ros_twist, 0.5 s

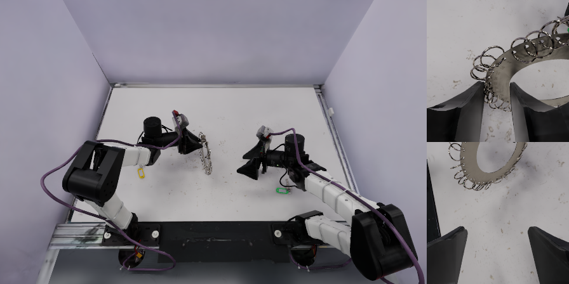R 227 -100 145, 28 92 -27, 87 -36 -34, 70. L 330 67 118, 27 -94 -19, -92 -31 23, 27. Camera -112 9 851, 52 0 -86, -1 -100 0

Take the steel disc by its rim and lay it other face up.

right_twist: {linear: {x: -0.002, y: 0.062, z: 0.005}, angular: {x: 0.17, y: -0.30, z: 0.35}}
right_gripper: {position: 0.071}
left_twist: {linear: {x: 0.005, y: -0.040, z: 0.013}, angular: {x: -0.12, y: -0.21, z: -0.22}}
left_gripper: {position: 0.000}
